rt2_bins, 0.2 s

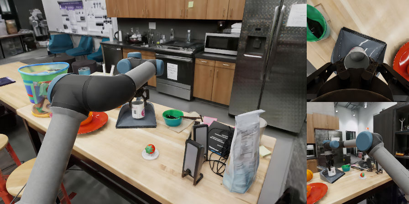R 738 260 87, -11 -5 -99, -70 71 4, 72. Camera -133 -322 611, 79 43 -44, 46 -88 -4

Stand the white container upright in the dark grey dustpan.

0 128 128 128 128 128 128 105
